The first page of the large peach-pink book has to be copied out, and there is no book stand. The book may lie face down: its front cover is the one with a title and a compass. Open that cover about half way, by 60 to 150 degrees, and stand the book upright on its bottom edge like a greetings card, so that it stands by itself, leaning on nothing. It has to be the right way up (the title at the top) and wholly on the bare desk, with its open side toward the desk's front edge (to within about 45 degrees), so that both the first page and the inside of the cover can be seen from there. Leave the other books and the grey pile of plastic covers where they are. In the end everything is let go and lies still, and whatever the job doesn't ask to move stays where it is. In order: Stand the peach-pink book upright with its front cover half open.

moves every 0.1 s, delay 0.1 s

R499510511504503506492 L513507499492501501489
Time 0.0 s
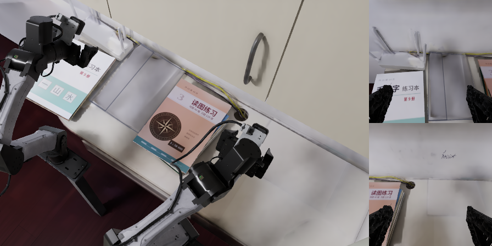C564 R547743354549551571583497445094 L428743443544560567584501445094

R498520522508505513492 L526514498484502501489
R496528531512508518487 L536518497478502502482
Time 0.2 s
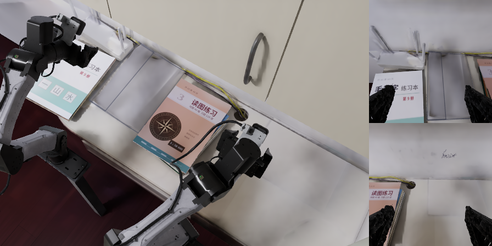C564 R546747356546553571583501445087 L432745442546563562582497442084

R498527534514511520491 L536519498476500503488
R502513524513510513495 L521512497484498503494
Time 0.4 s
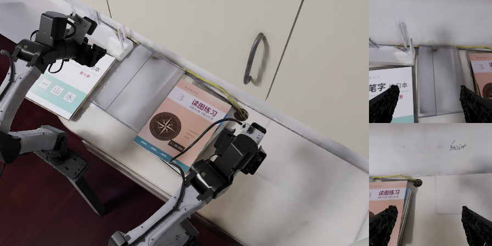C564 R543754361542556572581513443078 L440750443546573550580491441073

R502508523514511512491 L519509492485497504487
R500508525515511513491 L522509490485497505487
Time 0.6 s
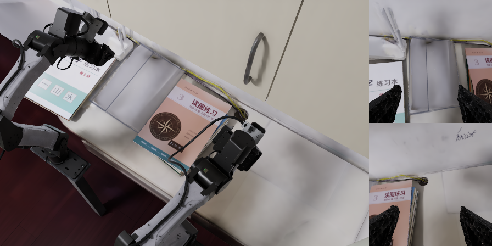C564 R543757364541556572577521440074 L443753441545578544580487442067

R498508523512509512495 L522508493486498505493
R496512523512509513492 L522515491485497507487
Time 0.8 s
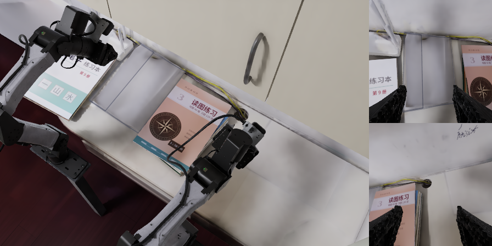C564 R541761368538556574574530439070 L449755440544582537579484441060

R495512523513511514492 L522517487484497509487
R494512521512509513495 L522513487487498509493
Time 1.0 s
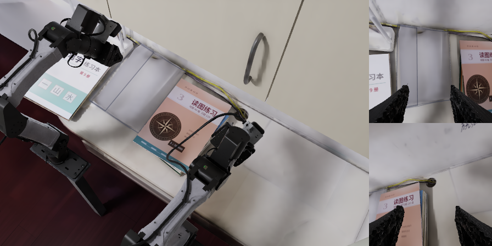C564 R539764371538555575569537438062 L453758439540586531580483443048

R493512521511510514491 L522516485487498511487
R492512521512510514492 L521518483486497512487
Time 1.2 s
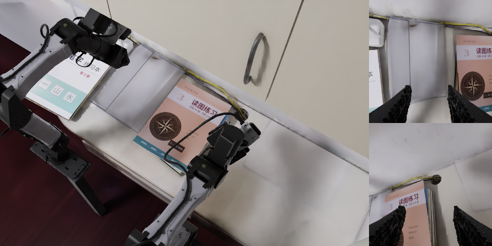C564 R537767373536556575564544437058 L457762437537590524580482443042

R491511520512509513500 L520516483488497512493
R490514518511510514492 L519519480488497514486
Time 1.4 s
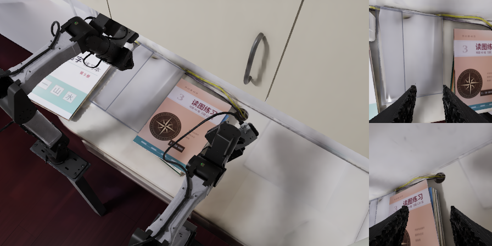C564 R534771376534556576558551437054 L463765434532593517581483444035

R490512518512510514492 L518520477489497516486
R489511517511510513495 L517519477490497516493
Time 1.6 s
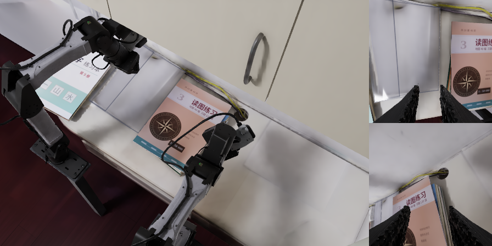C564 R531774378532556577552557437047 L467769430526596512582484444022

R489516516509509513493 L516521475491497517487
R489520516507509514493 L513522474492497519487
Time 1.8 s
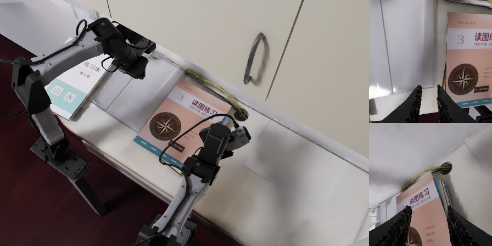C564 R528778380531556577546562437044 L472772427520598507582487445016

R490523515505508513500 L511521474493497519494
R493527513500506511500 L509527476494497518492
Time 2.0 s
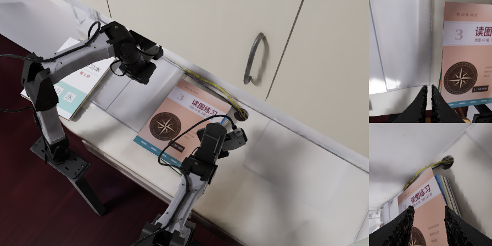C564 R526783382529558576539566435040 L476776422513599503583491444008

R496527511497504508500 L504530479496497516492
R498526509495503505500 L502530483497498514500
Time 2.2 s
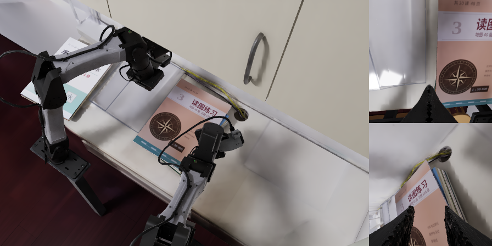C564 R524788383527562574534566433040 L478781419507600500583494445000

R499520507496502503500 L499523488498498512500
R500510505 L497523493499498509500
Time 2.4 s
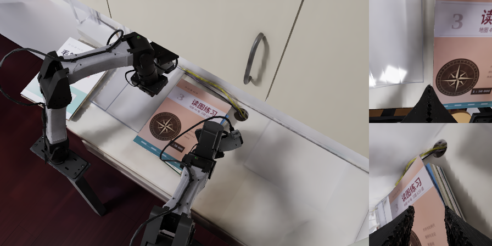C564 R524793384525565571533564430040 L480785416503600498584497445000

R502502503 L495523496500498508500
R501499503 L495524497501499506500
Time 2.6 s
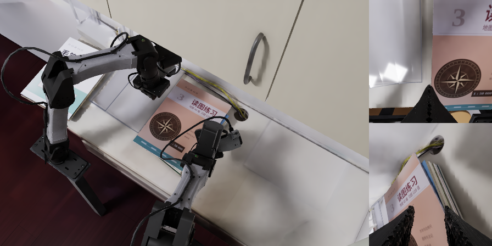C564 R524793384525566571532563430040 L479787416501600498584498446000

R501499503 L496523498501500506500
R501499502 L497521499501500505500
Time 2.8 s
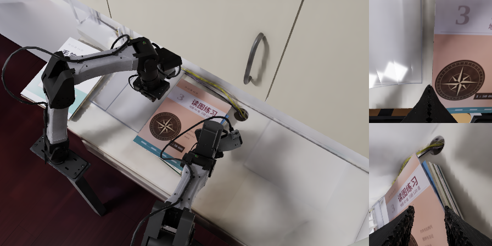C564 R524793384525566571532564430040 L479790415500600497584499446000

R501500502 L498518499501500504500
L497518499501500505500
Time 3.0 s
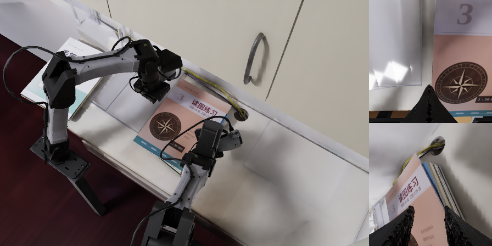C564 R524793385526565571532564430040 L480792415500600498584498447000

L497518498501500505500
L497518498501500505500
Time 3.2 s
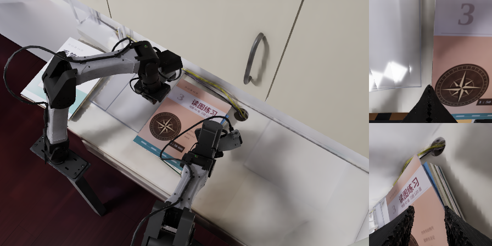C564 R524793385526565571532564430040 L480793415501600498585498447000

L495516498501500505500
L495513499500500505500
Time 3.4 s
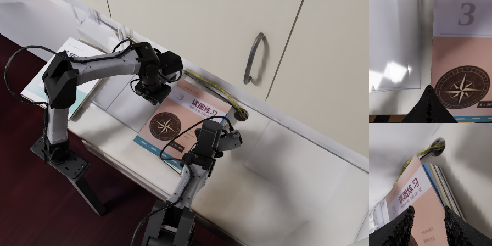C564 R524793385526565571532564430040 L480795415501600498585498447000

L495511499501500505500
L495510499500500505500
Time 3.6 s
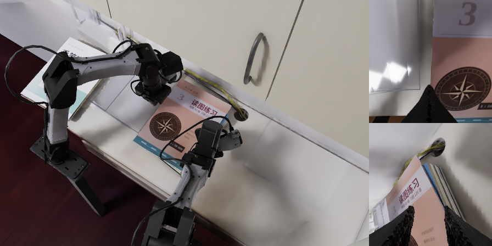C564 R524793385526565571532564430040 L480795415501600498585498447000

L494510499500500506500
L493509498500500506500
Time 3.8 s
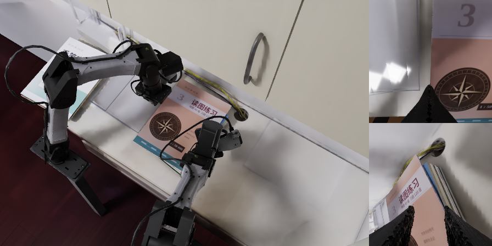C564 R524793385526565571532564430040 L481795415501600498585498447000

L493508498500500506500
L494504498500501504500
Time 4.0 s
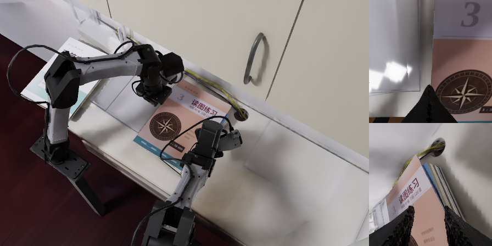C564 R524793385526565571532564430040 L480797415499600498585500447000

L494501498500500503500
L494501498
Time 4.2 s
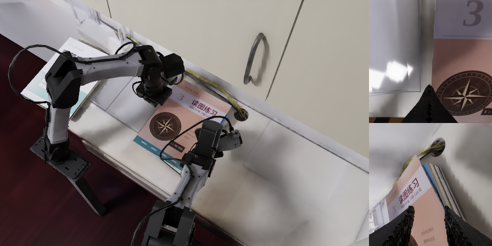C564 R524793385526565571532564430040 L480797415498600499585501447000

L495500498
L497500498
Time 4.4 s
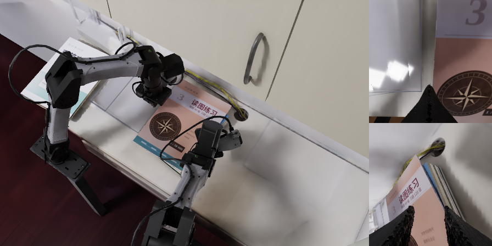C564 R524793385526565571532564430040 L479798415497600499585502447000

L498499499
hold
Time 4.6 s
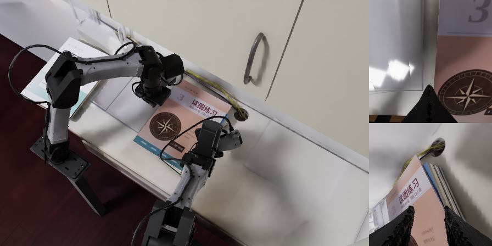C564 R524793385526565571532564430040 L479798415496600498585502447000

hold
hold
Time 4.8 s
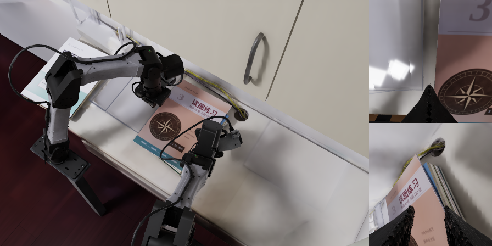C564 R524793385526565571532564430040 L479798415496600498585503447000

hold
R498509501496499501500 L500507500
R497517502494499502500 L500514500
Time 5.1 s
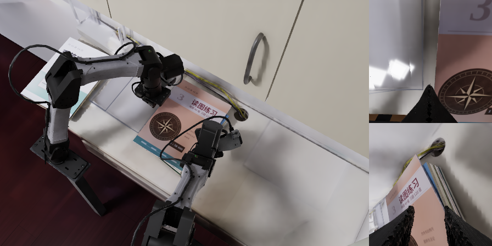C564 R524794385526565571531564430040 L478798415495600498585503447000

R497518503493499502500 L500516500
R498514503495499502500 L506515502501500497500
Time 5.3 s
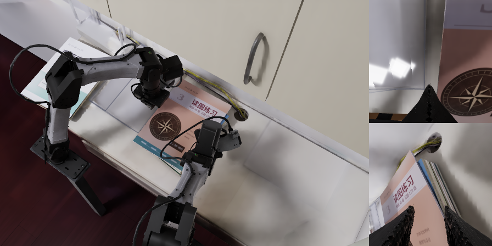C564 R523799385524570568531560427040 L476801414492600497584505447000

R500509503496500501500 L510514504502500496500
R501504503 L510511504502500496500
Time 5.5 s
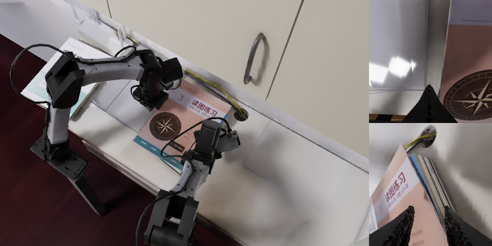C564 R523801384523572565531559425040 L476803414493600497584504447000

R501500504 L510509503502500496500
R502496505500500500500 L511506503502500496500
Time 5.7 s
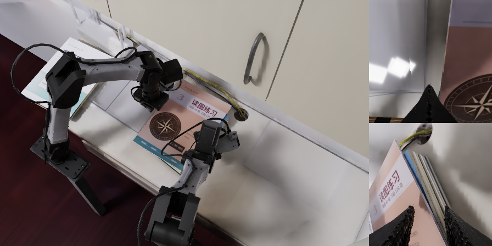C564 R522803384523573564530557424040 L476804414493600497584504447000

R502495505 L513504501502500495500
R503494505 L514503500502500495500
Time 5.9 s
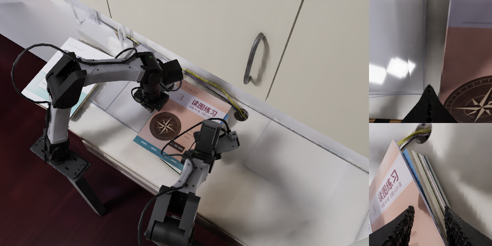C564 R522803384522574564530557424040 L477804413494600497584504447000

R503492505 L514503499502500495500
R503492505 L514503499502500495500
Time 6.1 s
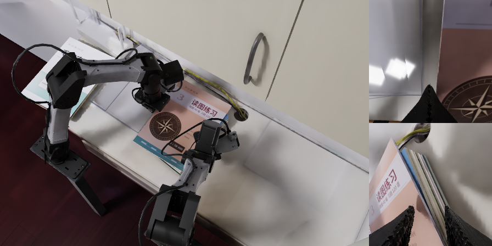C564 R522804384522574564530557424040 L478804413495600498584503446000

R503492505 L515503498502500495500
R502493505 L513503499502500495500
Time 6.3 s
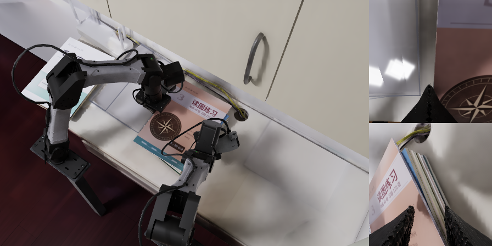C564 R522803385522573564531557424040 L479804412495600498584503446000

R502495503 L512502500502500495500
L511502502501500496500
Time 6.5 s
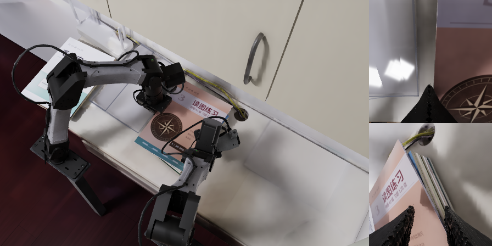C564 R523801386523572565531558425040 L479805412496600499584503446000

R500501498 L510501503501500496500
R500502498 L510501503501500496500
